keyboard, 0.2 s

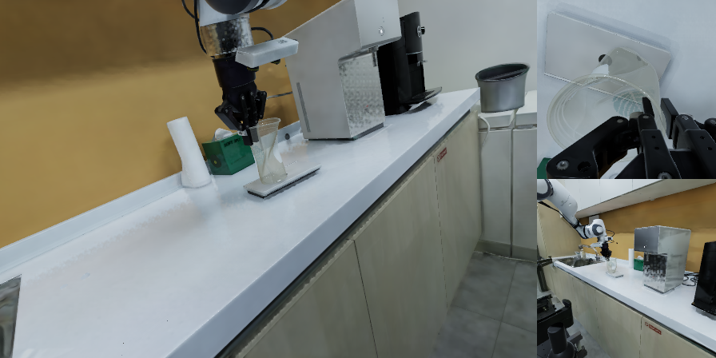R -61 78 564, -9 98 19, -65 9 -76, 11. Camera 214, -8 30 95, 96 27 0

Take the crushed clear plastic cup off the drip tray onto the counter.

> x1
